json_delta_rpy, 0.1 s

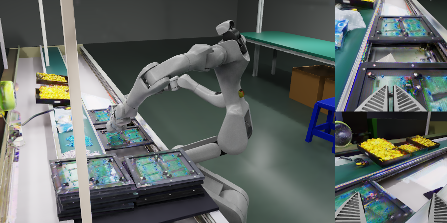R 512 -250 108, 94 -4 -33, -4 -100 2, 118. L 413 168 23, 53 -61 -58, -76 -65 -1, 7. Base. Camera -536 1758 806, 34 -87 -34, -93 -36 0

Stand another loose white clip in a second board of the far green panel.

{"left": {"position": {"x": 2.9, "y": -3.8, "z": 0.8}, "rotation": {"roll": -2.7, "pitch": -2.6, "yaw": 0.0}, "grip": 0.00}}
